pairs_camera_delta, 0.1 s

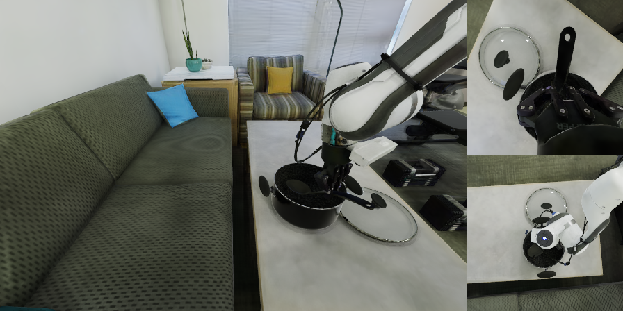R 291 114 558, 10 91 40, -86 28 -42, 24. Camera 521, -1 -84 -54

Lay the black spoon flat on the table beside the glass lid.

position x=+15 y=-21 z=-43 rotation rx=+4.1 ry=-6.8 rz=+0.2 grip=-24
